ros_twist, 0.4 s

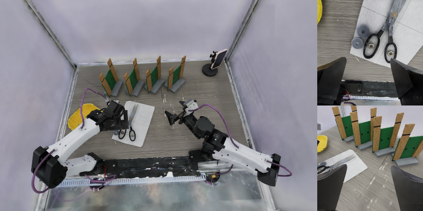R 208 -137 240, 86 50 1, 50 -86 0, 87. L 194 178 100, 39 -1 -92, -2 -100 0, 87. Camera -154 -35 977, 46 -3 -89, -11 -99 -2

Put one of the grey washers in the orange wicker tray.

right_twist: {linear: {x: 0.000, y: 0.000, z: 0.000}, angular: {x: 0.00, y: 0.00, z: 0.00}}
right_gripper: {position: 0.087}
left_twist: {linear: {x: 0.051, y: 0.017, z: -0.046}, angular: {x: -0.03, y: 0.22, z: 0.33}}
left_gripper: {position: 0.048}
